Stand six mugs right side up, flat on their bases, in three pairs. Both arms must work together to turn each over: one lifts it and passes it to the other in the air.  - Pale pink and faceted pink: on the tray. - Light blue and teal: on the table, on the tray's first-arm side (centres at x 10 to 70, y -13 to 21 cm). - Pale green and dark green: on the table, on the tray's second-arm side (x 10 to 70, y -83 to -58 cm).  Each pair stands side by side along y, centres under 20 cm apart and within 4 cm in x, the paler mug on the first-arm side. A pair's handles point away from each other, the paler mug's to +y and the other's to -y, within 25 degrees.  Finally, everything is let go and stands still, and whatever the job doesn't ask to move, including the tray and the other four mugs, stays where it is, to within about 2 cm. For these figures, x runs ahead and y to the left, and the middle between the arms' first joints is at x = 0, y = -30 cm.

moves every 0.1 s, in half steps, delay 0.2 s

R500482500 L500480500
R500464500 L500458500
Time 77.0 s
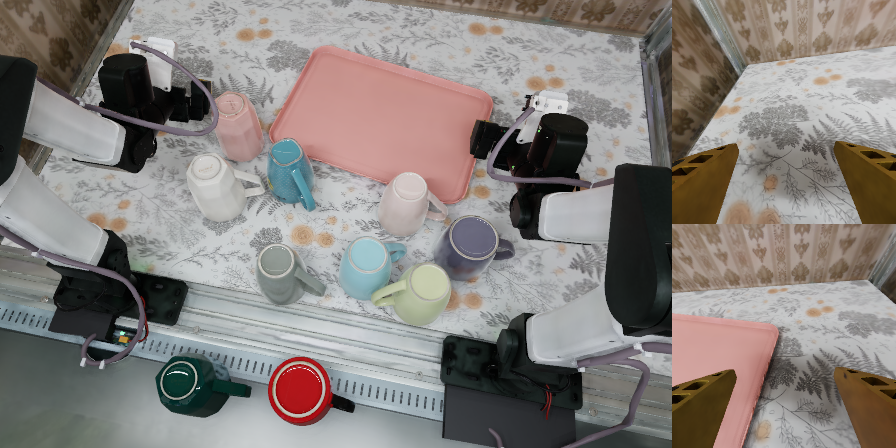C566 R574658366513543589599502485093 L423661395502543590599512492093

R500438500 L499426502
R501408507 L501394507
R500384512507500499500 L503368511
R501380507 L504362505
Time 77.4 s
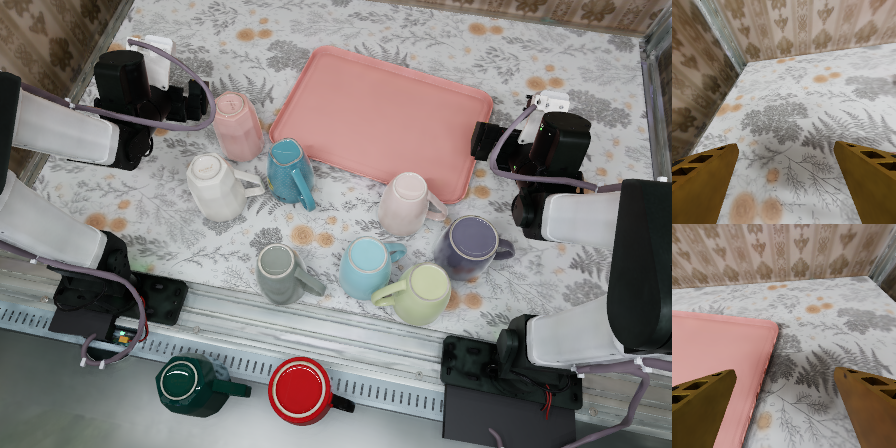C566 R574655365513546588599502484093 L423657394502545589599513491093

R496382495496498500500 L514372483486504504500
R492386486487498500500 L524384465475508509500
R482408470476496498500 L537424440463512514500
R473428453468492496500 L545460422454516518500
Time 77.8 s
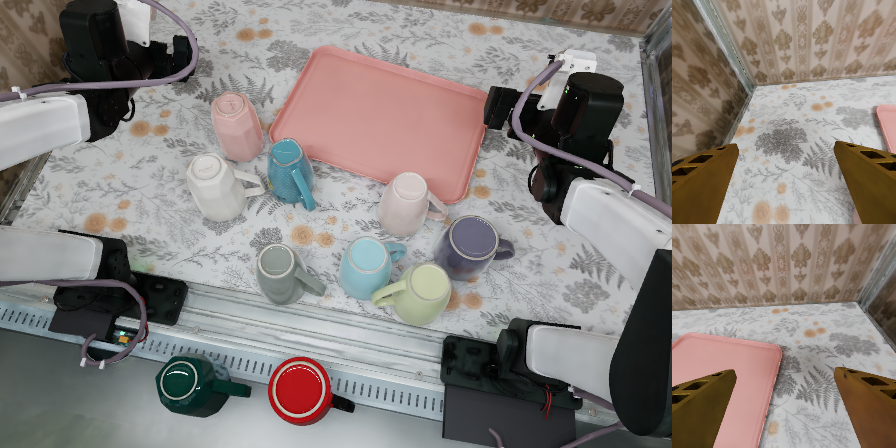C566 R574639367513541590599502484093 L423637396503541591599512492093

R474464452468492496500 L530498428458512518500
R471486441460490494500 L527506421455512519500
R467496434456490492500 L529498418457512520500
R473492444466490491500 L527482435471510516500
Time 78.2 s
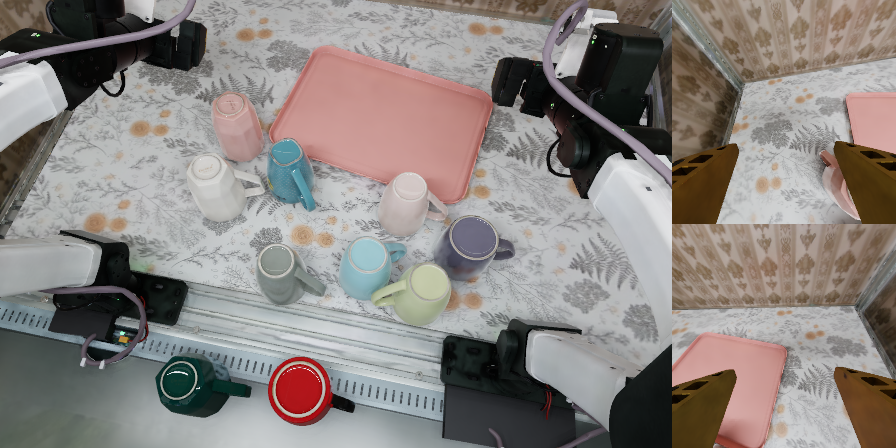C566 R571624363511551586599501487093 L432626388509557582597515479093

R473484442467490489500 L529478434472512514500
R474484436465488490500 L526488428466512516500
R477478446473490492500 L522486439471510511500
R477480442471488491500 L527486437468512512500
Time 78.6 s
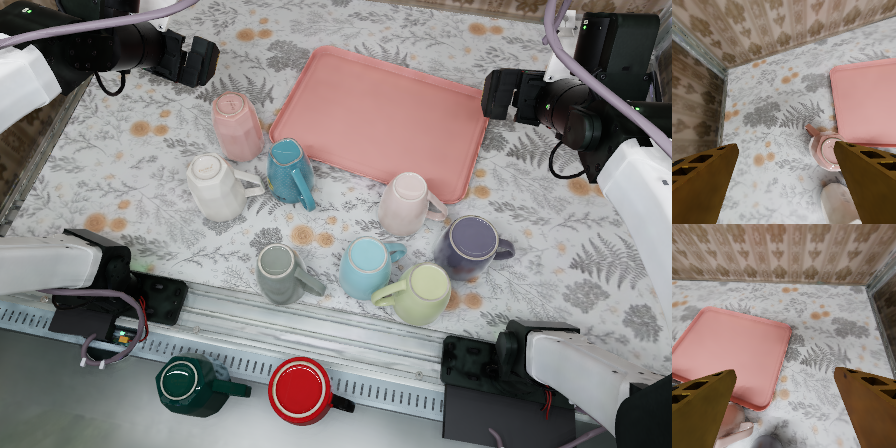C566 R566625356506566575600498493093 L439625378512570570593518467093

R475490434464488492500 L529492429463514514500
R479488443469488490500 L526492439469514511500
R476490444466488491500 L527490435469514511500
R475498436462486491500 L528492429465516510500
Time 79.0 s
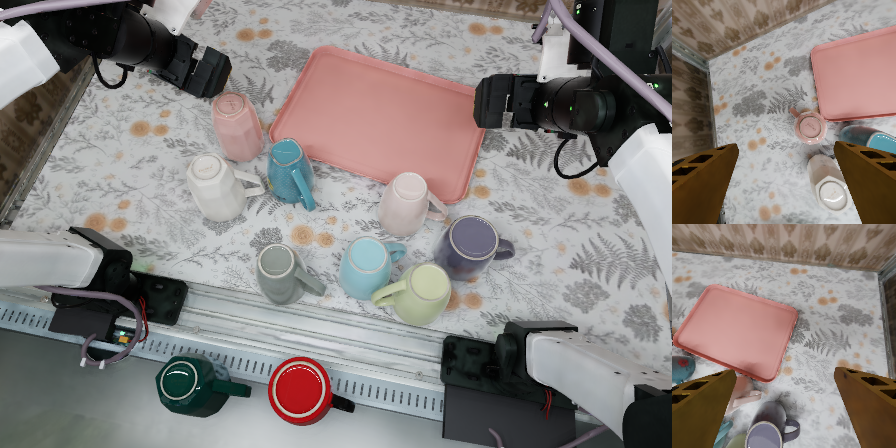C566 R561621349503575566600496500093 L445623370514580558588517456093

R471498432456484492500 L540488422461522508500
R472494430458484493500 L540488422462522507500
R476494432460484494500 L533492422462520507500
R477498433462484495500 L529492427465518506500
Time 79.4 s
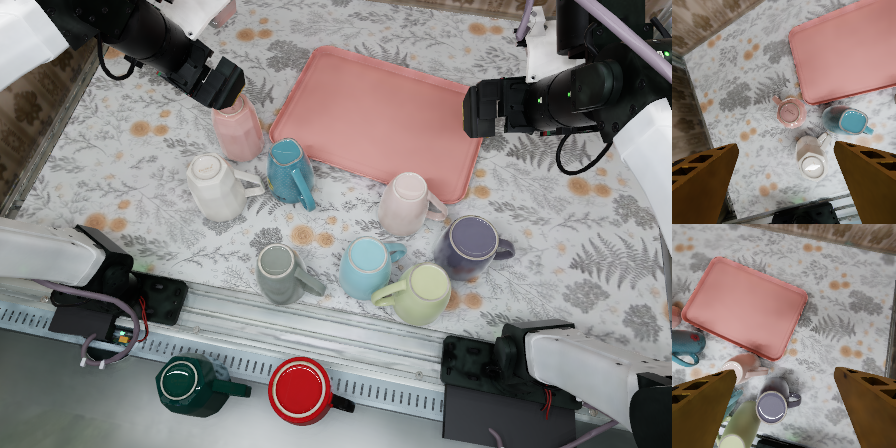C566 R556620344500584555600495507093 L451622363514587546583515446093

R484498446471488495500 L516494445475512504500
R487498449474488497500 L512494449477510504500
R486496454476490498500 L510492453478508502500
R485494460480490498500 L513490459481508501500
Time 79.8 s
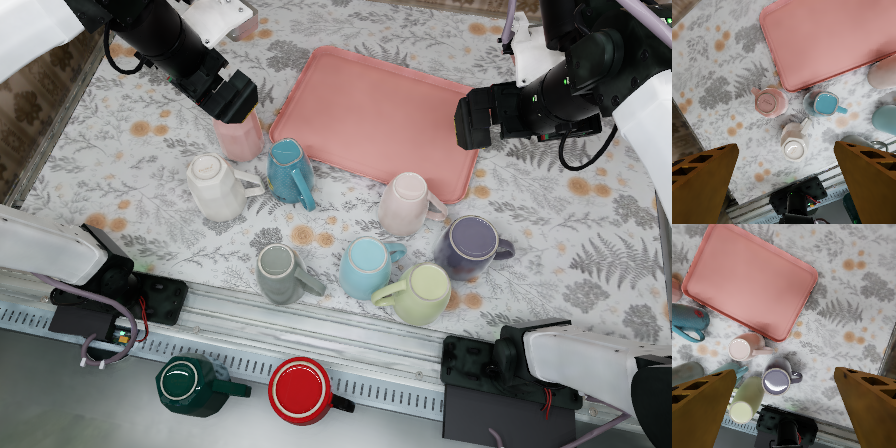C566 R552619336499592540599495515093 L457621354516594531576508436093

R483494464482490499500 L511490463483508502500
R487494466484490500500 L509490466485506503500
R488492468484492500500 L509490466485506503500
R489492474486492501500 L506490472488504500500
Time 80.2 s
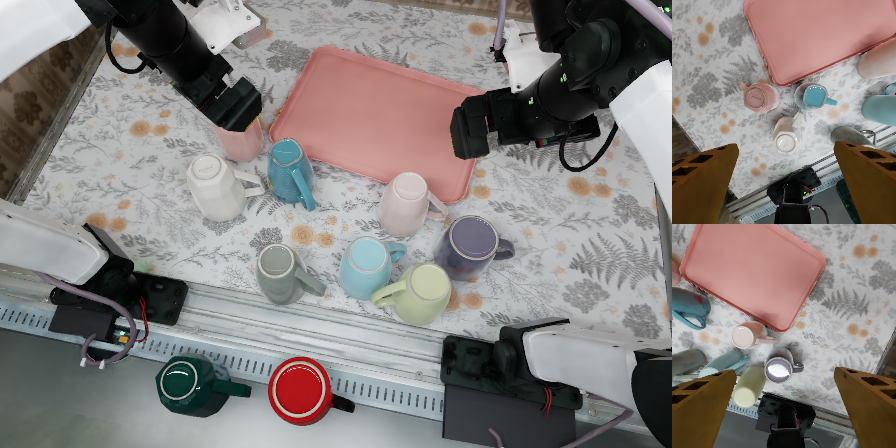C566 R551619333499594533598495518093 L459621350517596524573504432093

R488494473486492501500 L504492472488504500500
R488494473486492501500 L505490471488506500500
R487494470486492501500 L507488470486506501500
R489492474487492502500 L505490473488506500500
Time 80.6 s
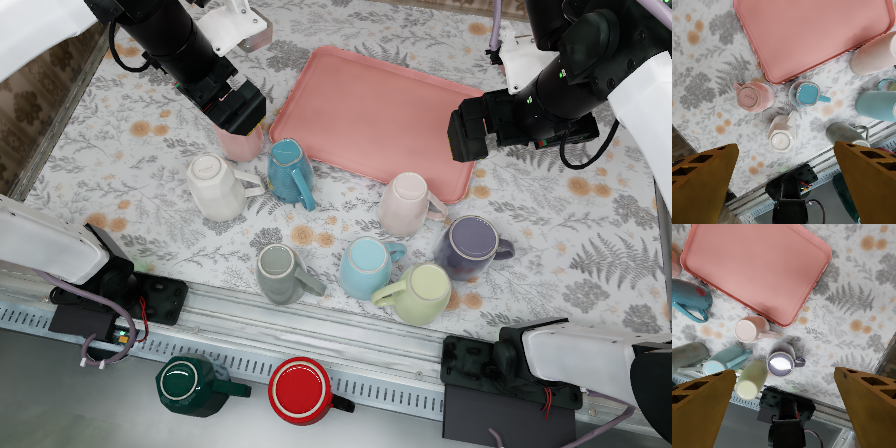C566 R550619331498596529598496520093 L461621348517596521572502430093

R492494477490494501500 L503492479490504501500
R494494481493494501500 L499492481492502502500
R496494482493496501500 L498492483495502502500
R495494484493496501500 L497492485495502502500
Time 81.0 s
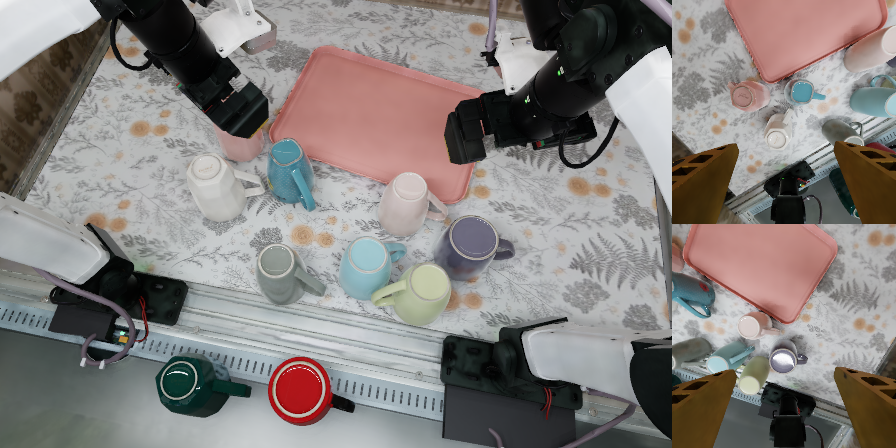C566 R549619330497596527598497522093 L462620347518597518570500429093

R495494484493496501500 L497492485
R496494486496496500500 L498492487
R499498490 L499494490
R499500493 L498498495
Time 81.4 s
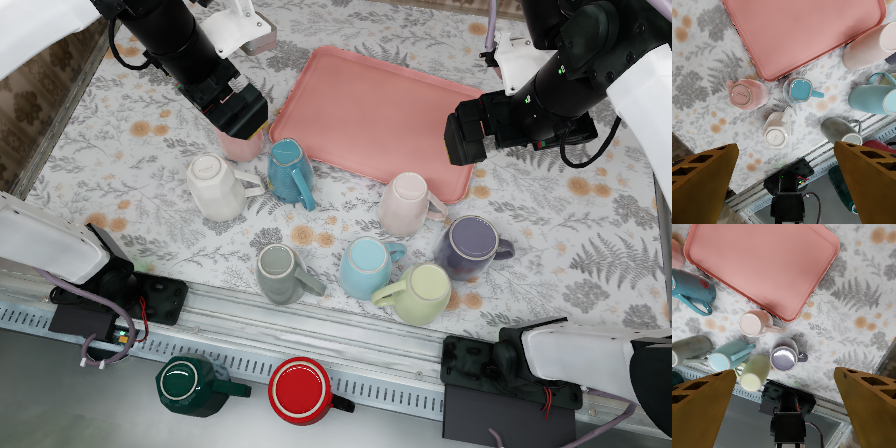C566 R548618329496597526597498522093 L462620346518597516570499429093

hold
hold
hold
hold
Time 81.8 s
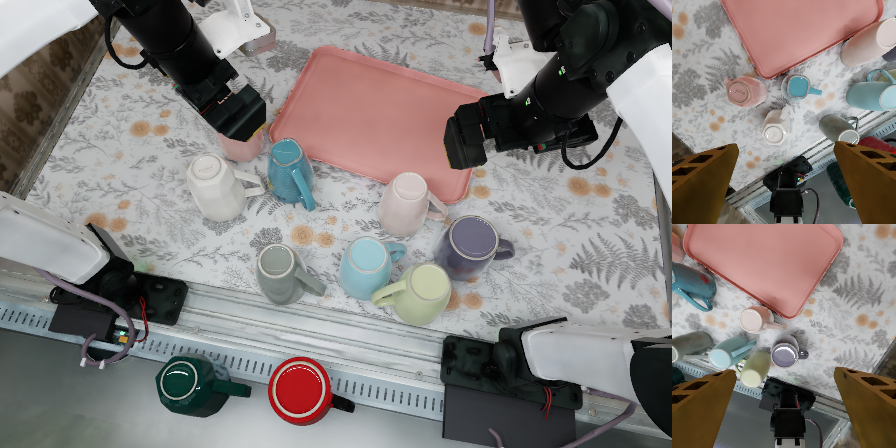C566 R548618328496597524597498523093 L461619345517597515570499428093

hold
L498504483500504500500
L495508463499510502500
L490516435499516502500
L478522415498520504500
L476514435501514503500
L475512436502512501500
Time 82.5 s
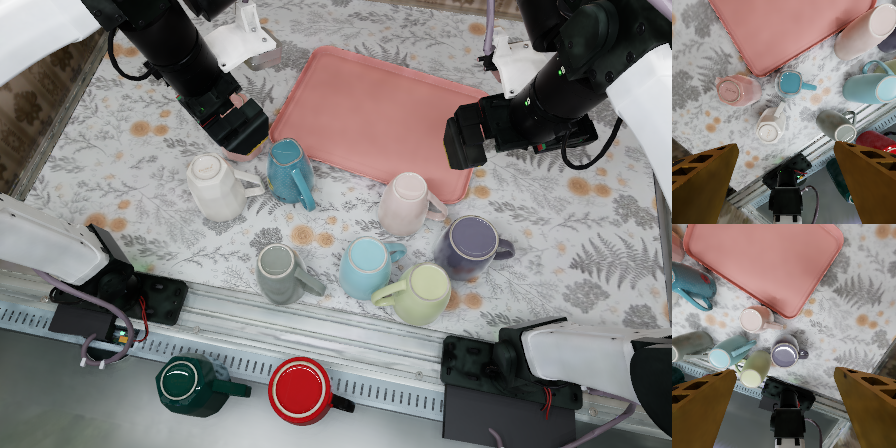C566 R548618328496597524597498524093 L462621339517598512565498424093

L474520431501514503500
L472528418502518505500
L471524416502518505500
L470524417502516505500
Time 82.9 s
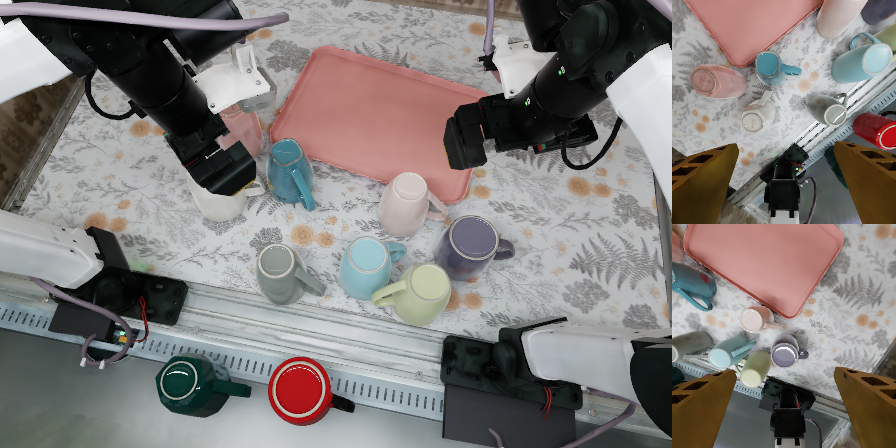C566 R548618328496597524597498524093 L461622329518598510558498418093

L466528420503516506500
L469524449503506506500
L469522453506506506500
L469524449506506506500
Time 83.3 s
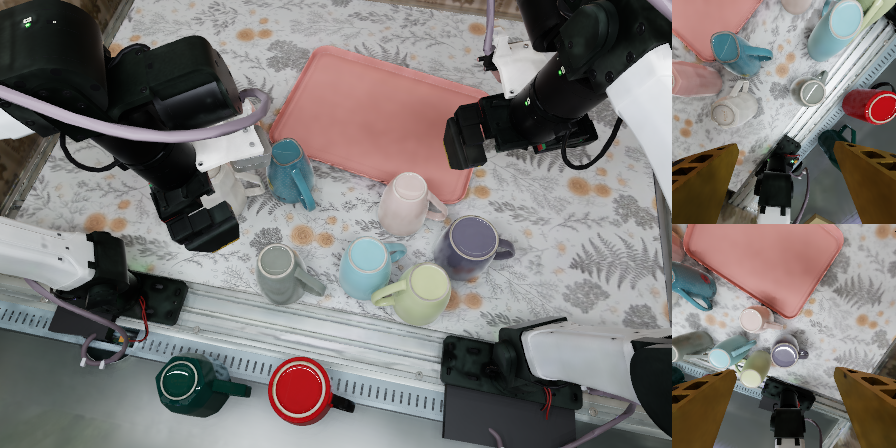C566 R548618328496597524597498524093 L459624311519598505543496410093

L468528437506512506500
L467528434506512506500
L468528437506510506500
L472526451507506504500
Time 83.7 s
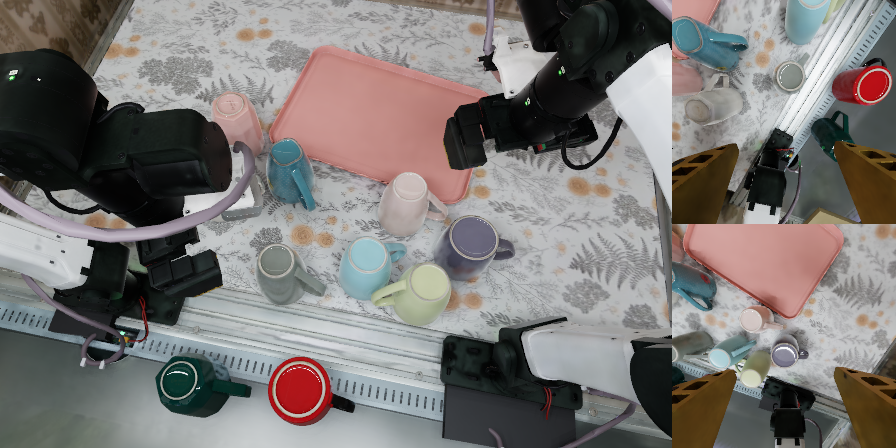C566 R548618328496597524597498524093 L457627299519598502533496406093

L474526452507504504500
L476526448506506501500
L482524463507504499500
L484526462507504499500
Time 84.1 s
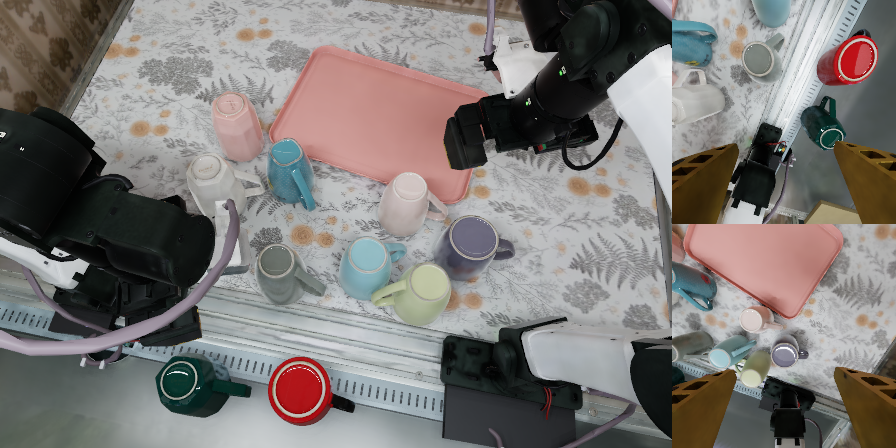C566 R548618327496597524597498524093 L455629288517599500524496403093

L492528457508504498500
L491530445508510498500
L495532443506508497500
L503528449506506494500
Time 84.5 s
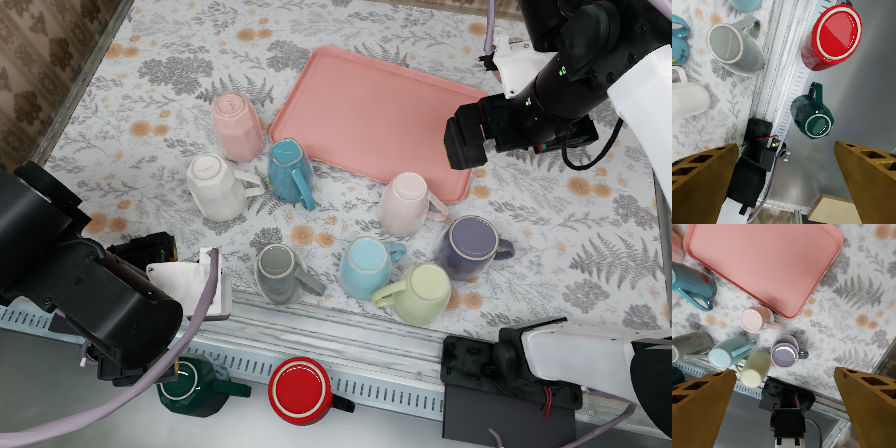C566 R548618327496597524597498524093 L450631277514599499514497401093

L504526455504504493500
L508522473504500493500
L509522480504500493500
L510522482504502493500
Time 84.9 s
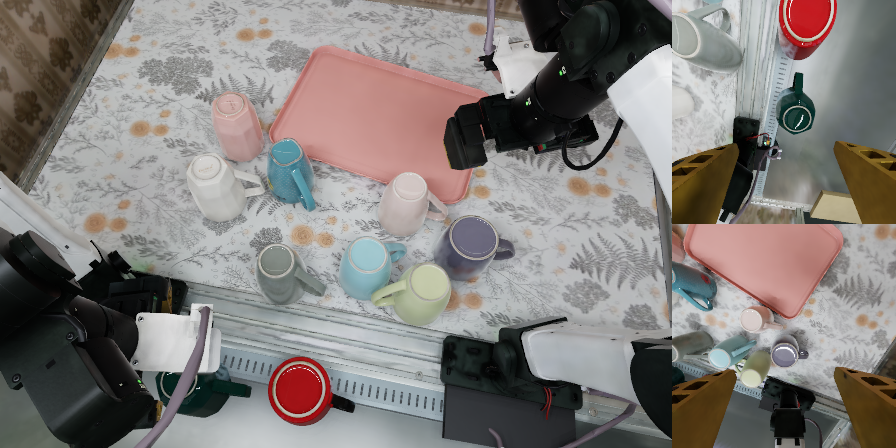C566 R548618327496597524597498524093 L448634267513599499506498400093

L508522486506504494500
L509528491506502494500
L511530497507500492500
L509532500507500492500
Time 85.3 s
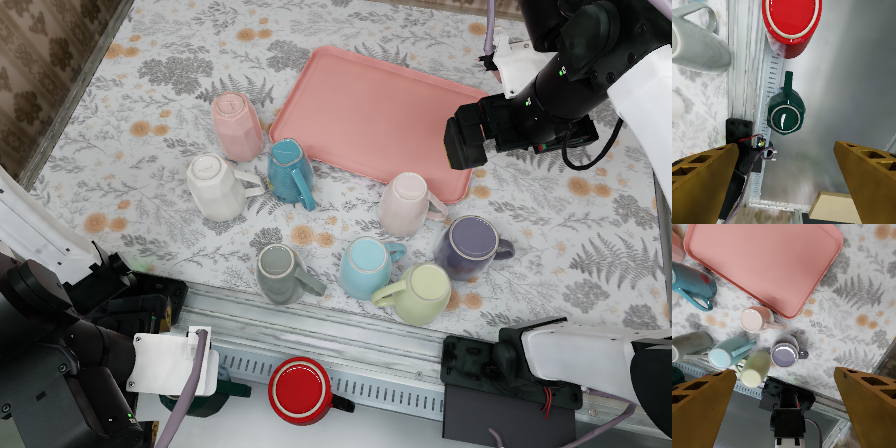C566 R548618327496597524597498524093 L447635263513599498504497400093

L510526503506500494500
L511526504504500493500
L511528506504500493500
L510532508506500494500
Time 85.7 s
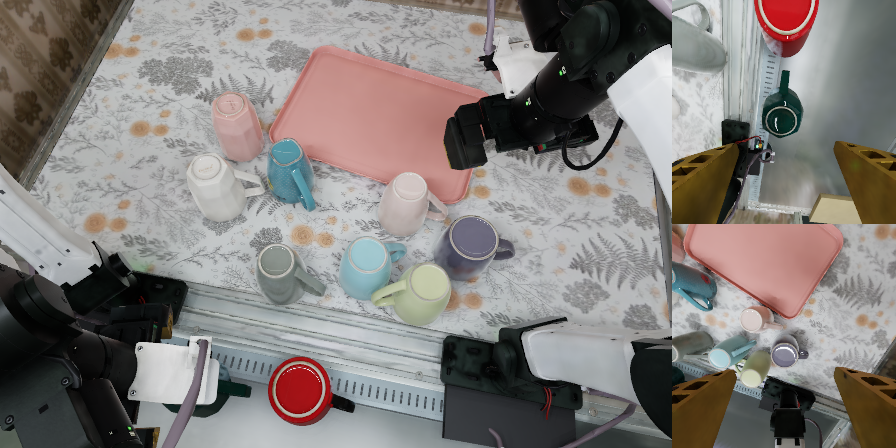C566 R548618327496597524597498524093 L447637262513599498503497400093

L510526508506500494500
L510520508504500493500
L510516508504500493500
L509516509506500494500
